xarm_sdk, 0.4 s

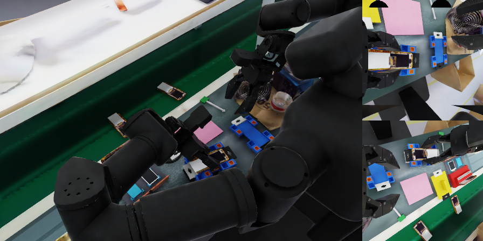R 303 -89 152, 17 35 -92, 90 -43 1, 73. L 241 78 70, -22 -53 -82, -96 28 8, 52. Camera -56 497 862, 47 -44 -77, -69 -73 0
right.set_servo_cartesian([302.9, -88.5, 152.3, 179.5, -23.2, 65.0])
right.set_gripper_position(572)
left.set_servo_cartesian([241.4, 77.7, 69.7, 174.5, -34.5, -103.2])
left.set_gripper_position(408)

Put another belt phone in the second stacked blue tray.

right.set_servo_cartesian([302.9, -88.4, 152.3, 179.6, -23.3, 64.9])
right.set_gripper_position(577)
left.set_servo_cartesian([236.3, 77.4, 65.9, 180.2, -35.2, -106.5])
left.set_gripper_position(307)
